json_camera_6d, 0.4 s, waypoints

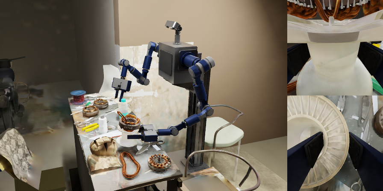R -204 37 2067, -21 98 3, -83 -20 53, 39. L -96 244 1634, -98 2 -18, -18 -33 93, 75. Camera 897, 0 -94 -34
{"right": {"position": [-0.204, 0.037, 2.067], "rotation": [-0.519, -0.086, -0.850, -0.828, -0.197, 0.526], "gripper": 0.039}, "left": {"position": [-0.096, 0.244, 1.634], "rotation": [0.046, -0.944, -0.327, -0.177, -0.330, 0.927], "gripper": 0.075}}

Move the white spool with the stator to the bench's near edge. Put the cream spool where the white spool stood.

{"right": {"position": [-0.230, -0.057, 2.174], "rotation": [-0.430, -0.067, -0.900, -0.887, -0.157, 0.435], "gripper": 0.000}, "left": {"position": [-0.038, 0.204, 1.725], "rotation": [0.065, -0.939, -0.336, -0.041, -0.339, 0.940], "gripper": 0.033}}
